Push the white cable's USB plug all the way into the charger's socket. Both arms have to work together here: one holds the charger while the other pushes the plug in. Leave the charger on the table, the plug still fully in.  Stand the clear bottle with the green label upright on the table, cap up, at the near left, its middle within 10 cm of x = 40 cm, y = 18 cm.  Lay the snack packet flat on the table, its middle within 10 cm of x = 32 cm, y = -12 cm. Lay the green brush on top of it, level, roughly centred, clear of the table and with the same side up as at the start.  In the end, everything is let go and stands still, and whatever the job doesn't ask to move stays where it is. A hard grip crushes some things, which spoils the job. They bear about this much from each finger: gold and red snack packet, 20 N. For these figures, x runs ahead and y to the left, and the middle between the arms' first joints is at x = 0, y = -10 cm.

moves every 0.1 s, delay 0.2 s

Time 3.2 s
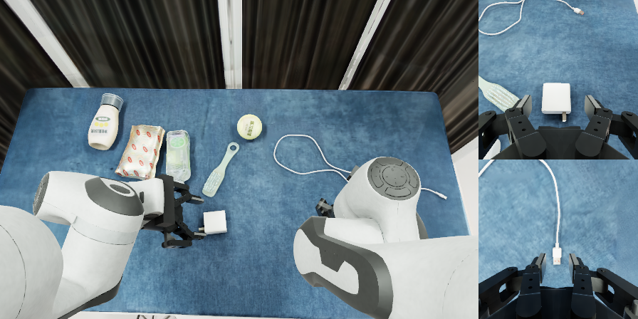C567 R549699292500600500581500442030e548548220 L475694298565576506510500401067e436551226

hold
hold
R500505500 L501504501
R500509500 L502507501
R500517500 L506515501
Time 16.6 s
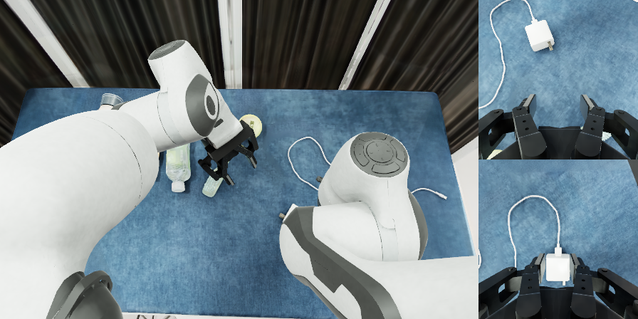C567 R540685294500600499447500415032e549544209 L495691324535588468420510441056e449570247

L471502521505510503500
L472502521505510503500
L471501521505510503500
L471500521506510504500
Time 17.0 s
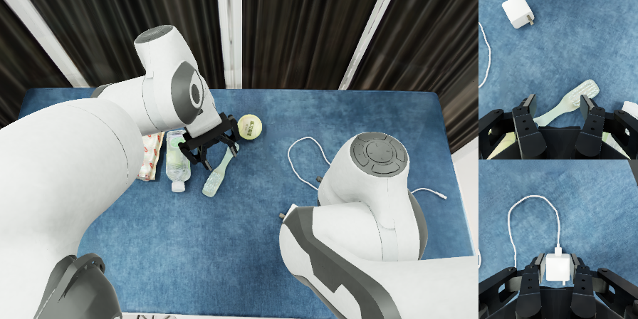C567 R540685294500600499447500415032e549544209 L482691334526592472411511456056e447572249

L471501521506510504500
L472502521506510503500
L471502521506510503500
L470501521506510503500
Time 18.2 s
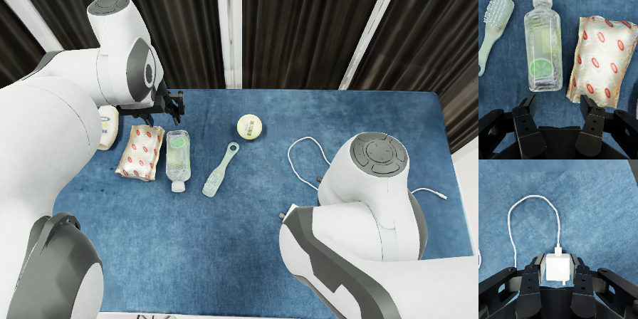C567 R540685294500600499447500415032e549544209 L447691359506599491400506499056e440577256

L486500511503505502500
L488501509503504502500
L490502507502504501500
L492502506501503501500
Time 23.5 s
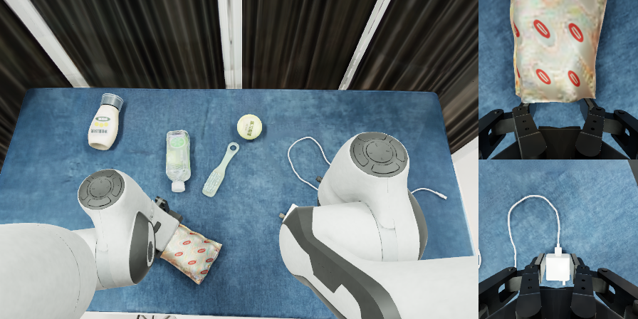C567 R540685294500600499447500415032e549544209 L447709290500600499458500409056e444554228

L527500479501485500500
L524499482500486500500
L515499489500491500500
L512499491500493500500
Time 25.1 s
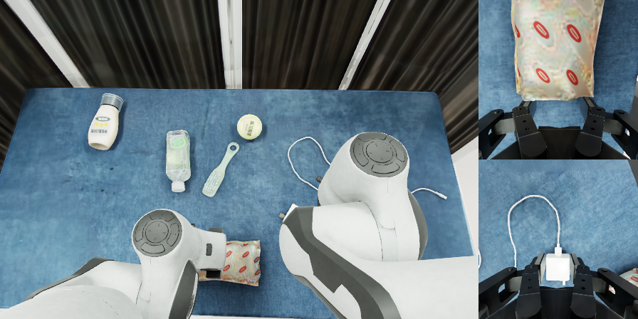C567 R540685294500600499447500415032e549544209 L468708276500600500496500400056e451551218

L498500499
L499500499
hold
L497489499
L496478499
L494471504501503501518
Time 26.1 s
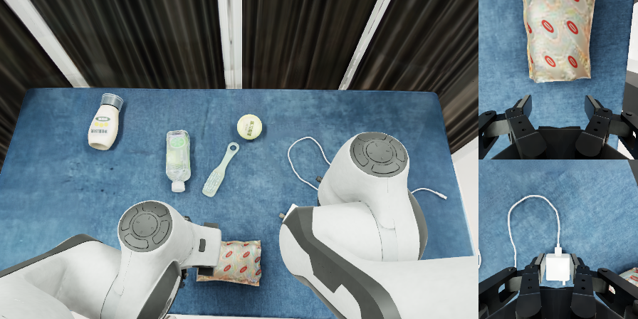C567 R540685294500600499447500415032e549544209 L465697279499600503489502401070e440546212

L494498529504518505500
L494498529504518505500
L494498530504518505500
L494498530505518505500
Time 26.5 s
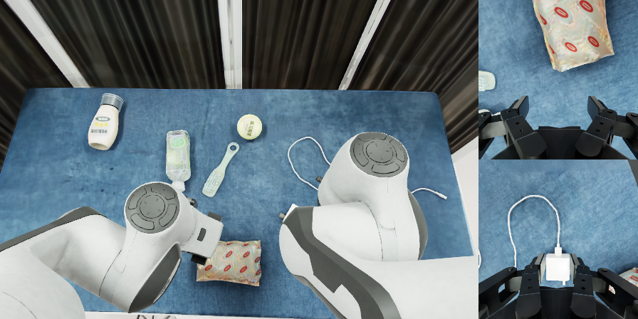C567 R540685294500600499447500415032e549544209 L463695290494599509463506407074e442547214

L495498529505518504500
L494498529504518504500
L495498530504518505500
L496498530504518505500
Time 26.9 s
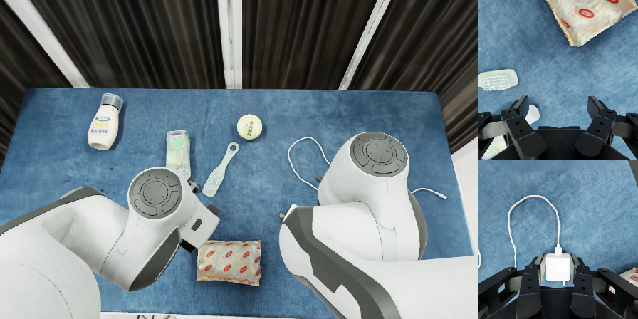C567 R540685294500600499447500415032e549544209 L461694302491598518439509421074e445550218

L496499529504518504500
L494499530504518504500
L494498530505518504500
L497498529505518504500
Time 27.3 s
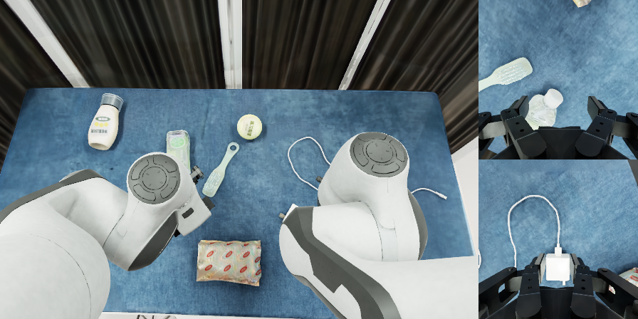C567 R540685294500600499447500415032e549544209 L459693314490596526420508441074e448552223

L496499529504518504500
L495499528504517504500
L496499524503514504500
L499500518503511503500
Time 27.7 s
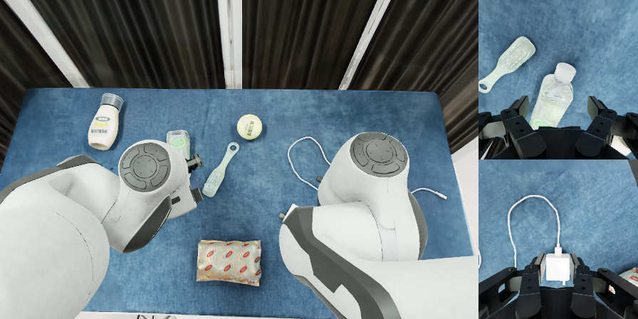C567 R540685294500600499447500415032e549544209 L457691328493593535405505468074e447555229

L499500515502509502500
L498500513502508501500
L498500510501506501500
L500500509501505501500
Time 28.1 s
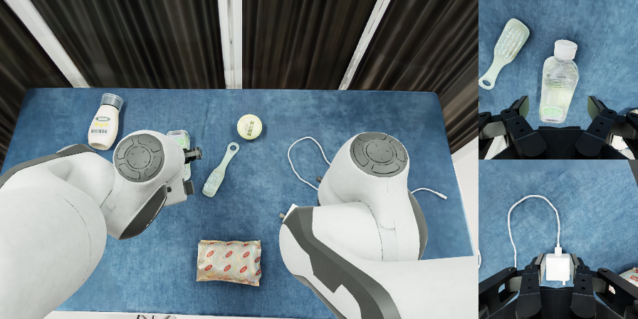C567 R540685294500600499447500415032e549544209 L456691334495592539402502482074e446557233

L501501508501505501500
L499501506501503501500
L498501506501503501500
L500500506501505501500
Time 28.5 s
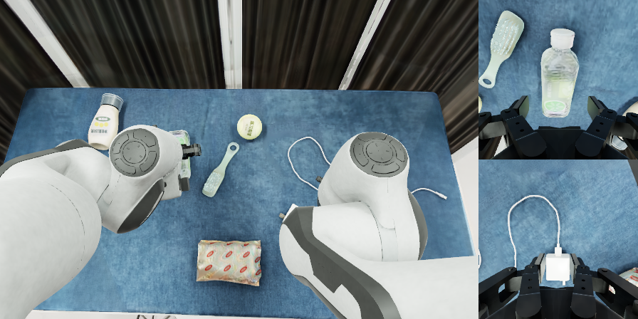C567 R540685294500600499447500415032e549544209 L456691337496591540401501488074e445558234

L500500507501504500500
L499501504
hold
L502501500
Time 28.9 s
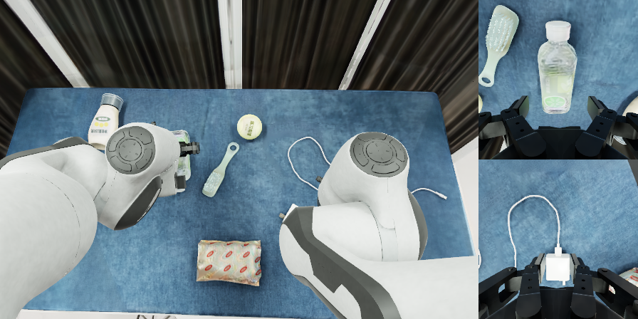C567 R540685294500600499447500415032e549544209 L455690339497591542400500492074e444558235

hold
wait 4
L500504501
L500508502
L500516505
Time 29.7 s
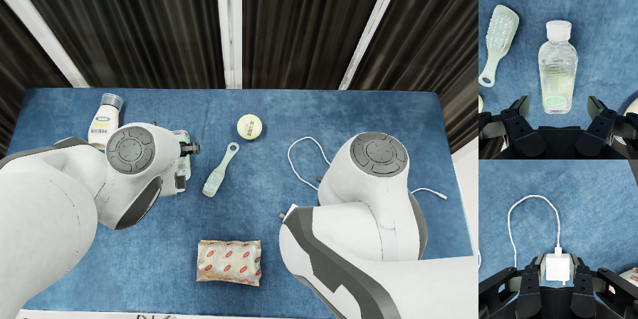C567 R540685294500600499447500415032e549544209 L456691339497591542400500493074e444559236

L500520507
L501523507
L502522506
L501518505
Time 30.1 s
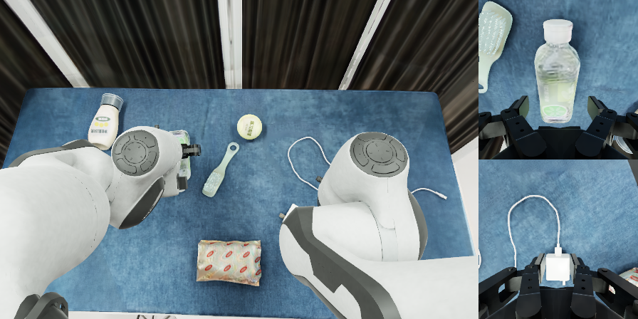C567 R540685294500600499447500415032e549544209 L455697340497591542400500493074e446563241

L500516505
L500510504
L501507502
R497501502500497500520 L501502501500500500460
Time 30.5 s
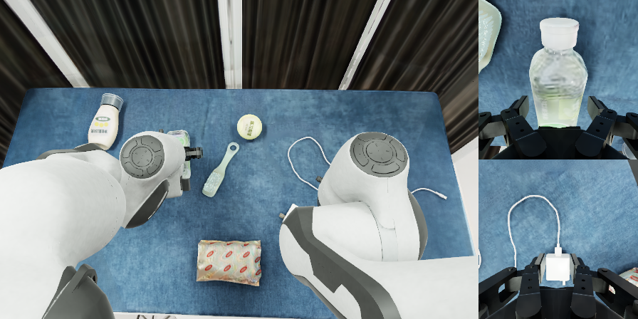C567 R540685294500600499447500415032e549544209 L455705342497591542400500493074e448568246

R494501503500495500520 L500500500500500500460
R487503507500491500517 L500500500500500500460
R483504510500487500508 L500500500500500500460
R478505513500485500500 L500500500500500500460
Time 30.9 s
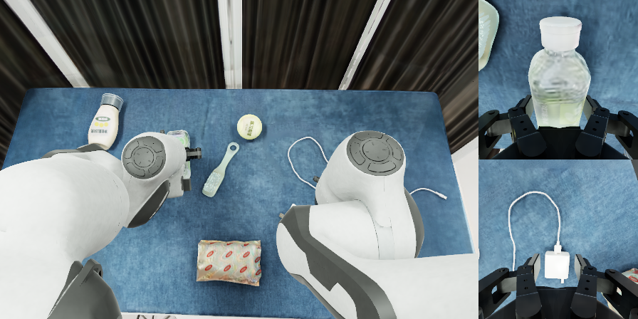C567 R538685295500600499452500412048e548545210 L456706343497591542400500493058e448569247

R478505514500483500500 L500500500500500500460
R477504514500482500500 L500500500500500500460
R477504514500483500500
R477504513500483500500 L500495500
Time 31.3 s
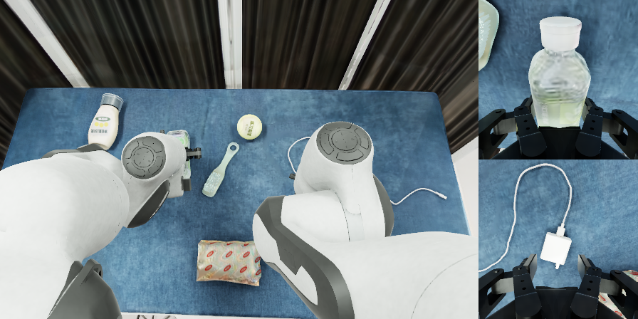C567 R529687300500600500475500403052e543547215 L456706343497591542400500493053e448569247

R477505513500482500500 L500491500
R477505514500483500500 L499480498499500500490
R477505514500483500500 L498473496498500500490
R477505514500482500500 L495475491493500499490
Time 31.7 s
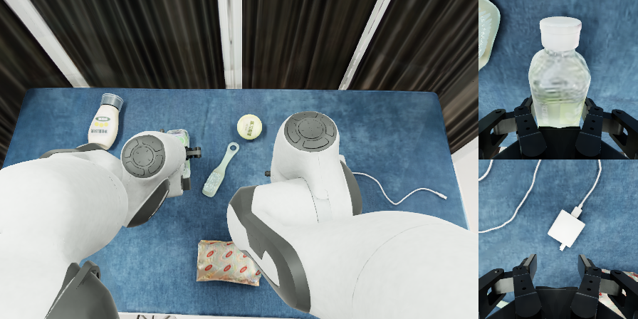C567 R519689305501600500502500400052e537549220 L456704343497591542400500493053e447568246

R477505513499483500500 L492482488489500499490
R478505514499483500500 L488491484484501498490
R477504514500482500500 L488494482482501498490
R477504514500483501500 L489497480481501497490
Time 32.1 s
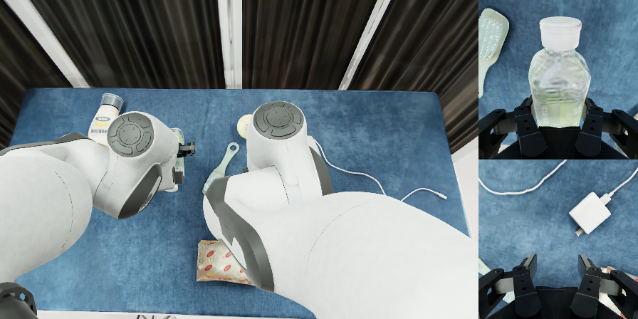C567 R508691312501600500532499405052e532553225 L452696338498596528400500493053e437561241

R478505513500483500500 L488496482482501497490
R478505515500483500500 L488496481482501497490
R478505515500482500500 L487495481481500498490
R477504514499482500500 L488495482481500498490
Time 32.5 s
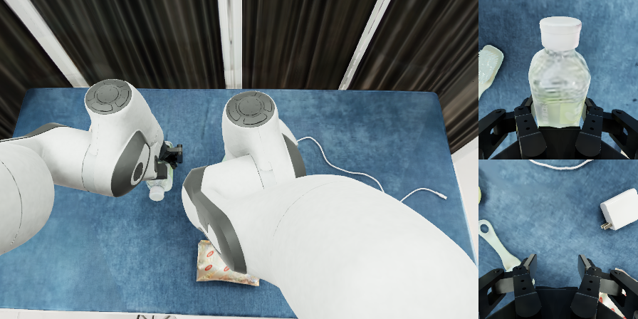C567 R500692316500600500553500415052e529556230 L447696330501600503400501493053e430559240

R478504514499482500500 L488496483482501498490
R477505514500483500500 L487497482482501498490
R477505514500483500500 L486497481481500498490
R480505513500484500500 L487495482481500498490
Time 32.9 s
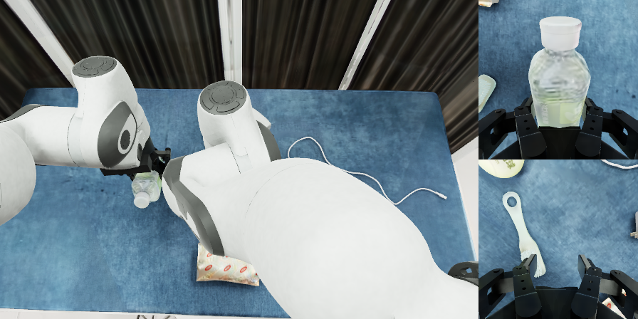C567 R490694322500600500574500433052e525561235 L441695321503597476400502494053e427561243

R482503513500486500500 L486495484482501498490
R488503509500490500500 L486495482482501498490
R492502505500494500500 L486496482481500498490
R497501502500497500500 L485496482481500499490
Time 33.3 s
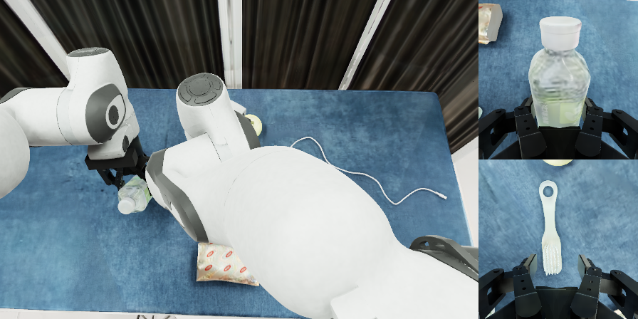C567 R481695327500600500587500451052e523565239 L436695312506587451400503494053e424567249

L485495483482501499490
L485494483482501499490e488523516
L485494482481501498490e487525517
L485496484482500498490
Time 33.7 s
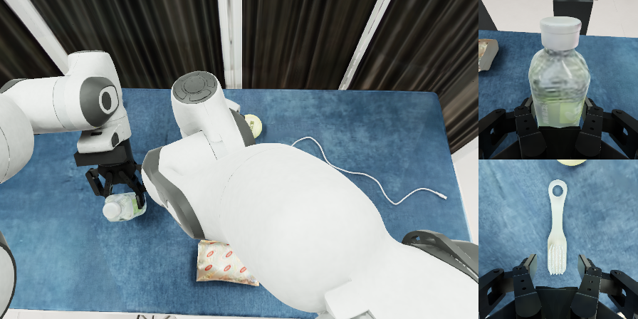C567 R480695328500600500589500455052e522566240 L430694304507570429400504493053e422575256

L487496487485500499490
L491495491489501500490
L491494492491501500490
L492495493492501500490
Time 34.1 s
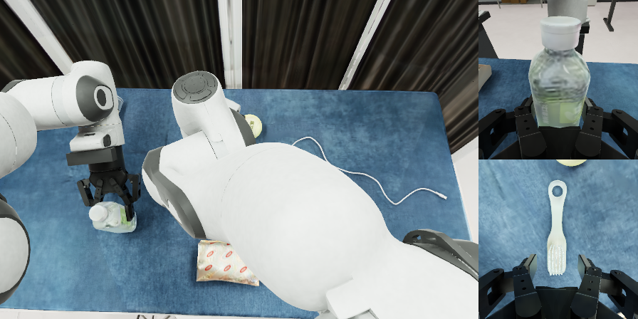C567 R480696328500600500589500455052e523566240 L425693296509549413400505492053e418585262

L493496494493501500490
L493496496494501500490
L494496496495500500490
L494496495495500500490
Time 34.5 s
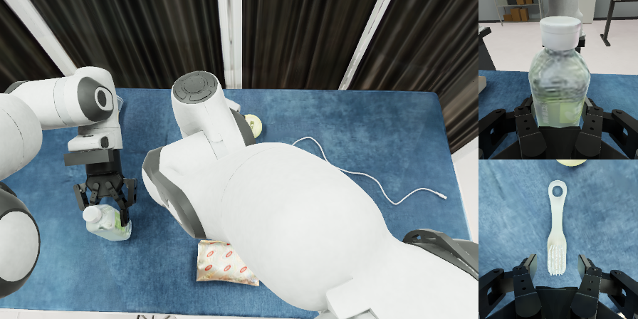C567 R480696328500600500589500455052e523566240 L423693294509541409400505493053e417589264

L494496495495500500490
L496496497496501501490
L497497500
L498497501
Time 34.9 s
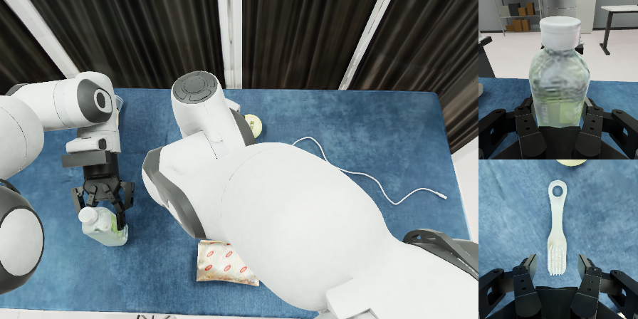C567 R480696328500600500589500455052e523566240 L422693292509535407400505492053e416592265

L498496500
L498497500
L499498500
hold
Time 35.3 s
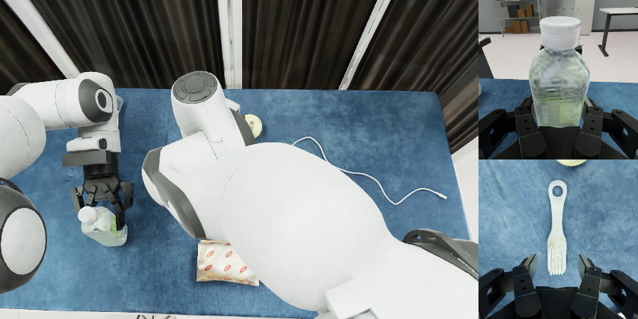C567 R480696328500600500589500455052e523566240 L421692292509534406400505493053e417593266

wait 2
R500504500 L500502500
R500508501 L500504500
R500516501 L500509500
R500521501 L500513501
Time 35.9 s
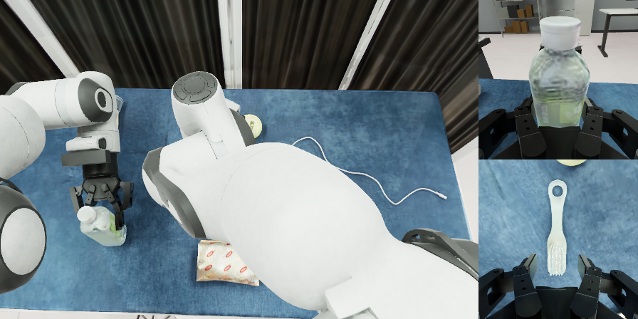C567 R480696328500600500589500455052e522567241 L421692292508534406400504493053e417593266

R500522500 L500513501
R499521500 L500510501
R499515501 L500506501
R499511501 L500504501
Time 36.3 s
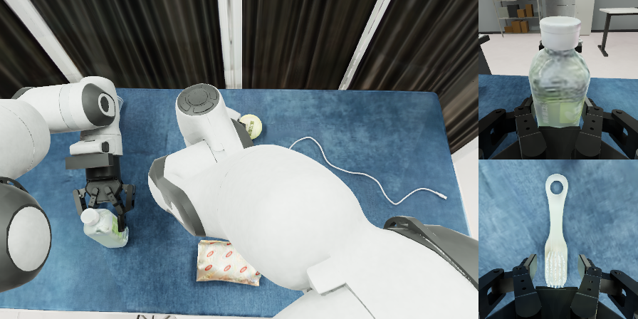C567 R480705328500600500589500455052e521571244 L421696291508534406400504493053e416596267

R500506501 L500503500
R500503500
R500501500500500500460 L500501500500500500533
R500500500500500500460 L500501500500500500533
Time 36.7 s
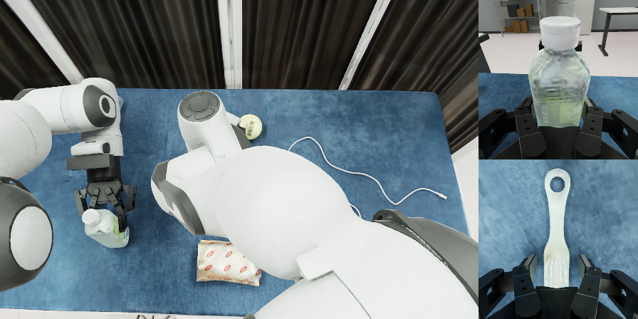C567 R480709328500600500589500455052e520573246 L421697292508534406400504493053e416596267

R500500500500500500460 L500501500500500500533
R500500500500500500461 L500501501501500500526
R500501500500500500469 L500502501501500500517
R500501499500500500470 L500501500500500500509
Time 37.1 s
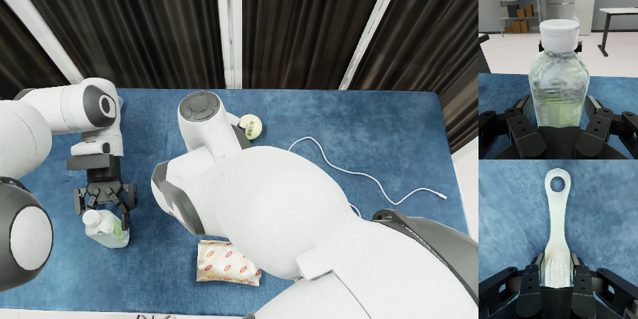C567 R480709328500600500589500455030e520573246 L421697292508534406400504493072e416596267

R500500499500500500470
hold
hold
hold
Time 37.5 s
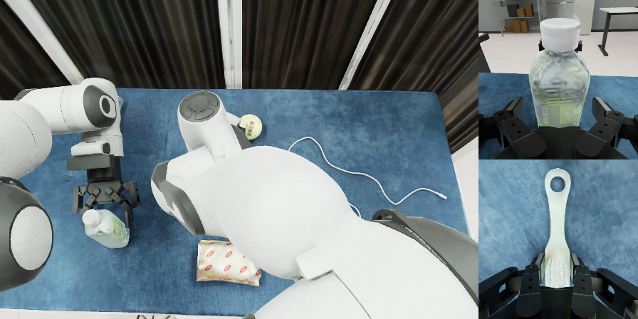C567 R480709328500600500589500455030e520573246 L421698292508534406400504493085e416597267

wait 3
R500496500 L500498503
R500491500 L499496506
R501482498500497500490 L499490512
R501476496500495500490 L498486517
R503479491500490500490 L498482521
R505485488500486500490 L498481523
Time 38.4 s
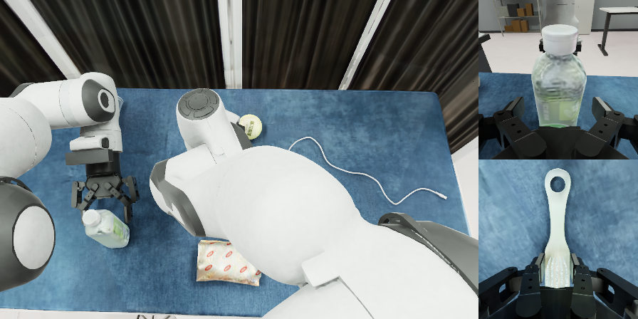C567 R480705327500600500590500457030e521571244 L421695295508534406400504493085e417598267

R506491485500483500490 L498482520
R506491485500482500490 L498482517
R505492485500482500490 L499486510
R505492485500481501490 L499489506
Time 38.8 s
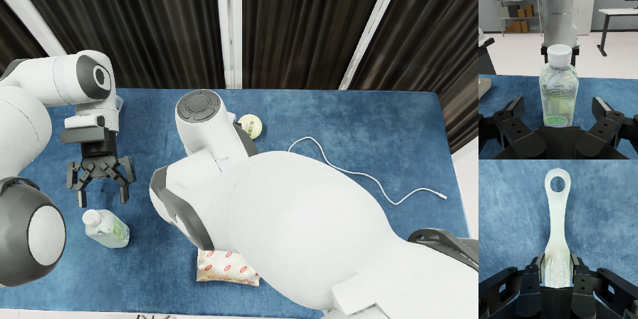C567 R482700322501600500598499478030e524565240 L420688304508534406400504493085e417603269

R506492485500481501490 L500495501
R506492484500482501490
R506492485501482500490
R505492484501481500490
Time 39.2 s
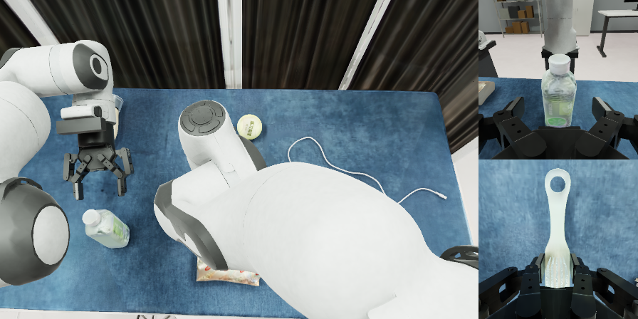C567 R484698315500600499600500506030e528561236 L420684306508534406400504493085e417604269

R506492484500481500490
R506492485500482501490
R506492486500482501490
R506493485500481500490
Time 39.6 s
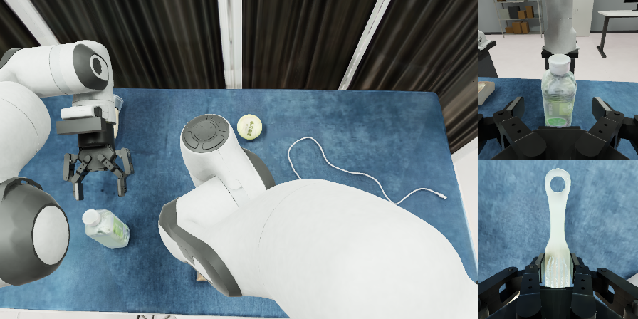C567 R486695307500600500594500534030e531557231 L420684306508534406400504493085e417604269

R505494484500481500490
R505496484501482501490
R506498484501482501490
R507499484500482500490
